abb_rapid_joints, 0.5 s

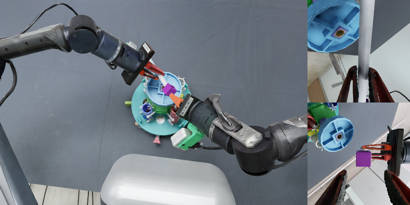R joints 69 147 -31 -26 -68 -33, 346 -25 394, 53 53 -67, 9 75 66, 41. L joints -48 143 -74 -30 50 -102, 426 38 321, -8 -74 -67, 68 -53 50, 11. Camera 159 23 1027, 26 3 -96, 10 -99 0
T_ROB_R: MoveAbsJ [68.9,147.1,-30.6,-26.0,-67.6,-32.6], vmax, fine, tool0;
T_ROB_R: g_MoveTo 41.1;
T_ROB_L: MoveAbsJ [-47.9,143.2,-73.8,-30.3,50.1,-101.5], vmax, fine, tool0;
T_ROB_L: g_MoveTo 11.4;

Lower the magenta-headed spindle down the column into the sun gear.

T_ROB_R: MoveAbsJ [67.3,147.9,-31.4,-27.2,-68.1,-33.1], vmax, fine, tool0;
T_ROB_R: g_MoveTo 41.6;
T_ROB_L: g_MoveTo 0.0;
